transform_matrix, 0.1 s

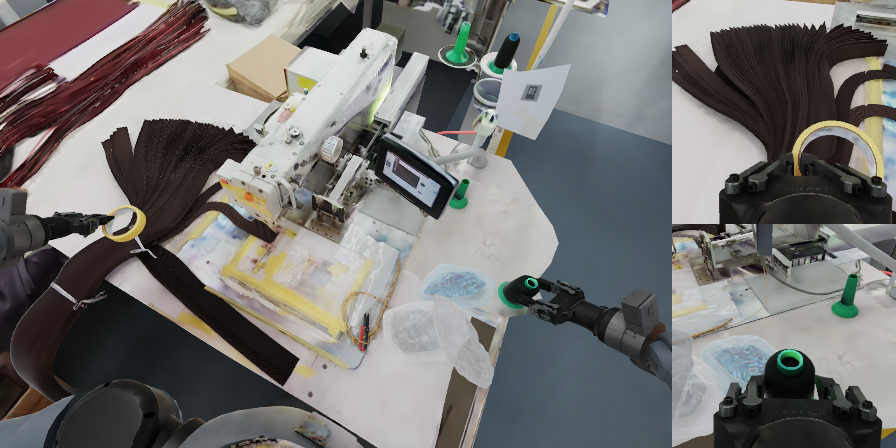R 558 -250 126, 36 67 -65, 88 -47 0, 52. L 247 718 133, 65 14 -75, 22 -98 1, 9. Camera 130 1 862, 44 24 -87, 47 -88 0
right matrix: 0.303 0.882 0.360 0.558 0.571 -0.471 0.673 -0.250 0.763 0.002 -0.647 0.126; gripper: 0.052
left matrix: 0.729 0.216 0.649 0.247 0.169 -0.976 0.135 0.718 0.663 0.012 -0.748 0.133; gripper: 0.009

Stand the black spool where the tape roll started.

right matrix: 0.296 0.890 0.347 0.527 0.570 -0.456 0.684 -0.264 0.767 -0.005 -0.642 0.124; gripper: 0.011
left matrix: 0.724 0.283 0.630 0.240 0.215 -0.959 0.184 0.742 0.656 0.003 -0.755 0.129; gripper: 0.000
